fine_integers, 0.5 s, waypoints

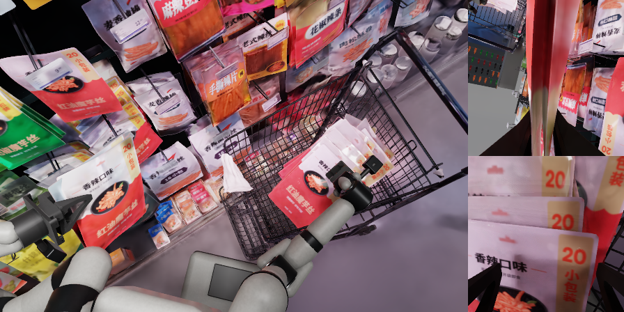R 474 -378 852, 46 -1 -89, -54 -79 -28, 84. L 208 201 1303, 73 -45 -52, 39 89 -22, 16. Camera 116 -202 1954, 32 17 -93, 19 -98 -11
47447,-37779,85235,-27609,9432,-6844,8426,20780,20117,130307,3074,21339,-4786,1628

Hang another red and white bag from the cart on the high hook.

47519,-37783,83307,-27765,9319,-6888,8494,20674,20123,130505,3070,21275,-4936,1027
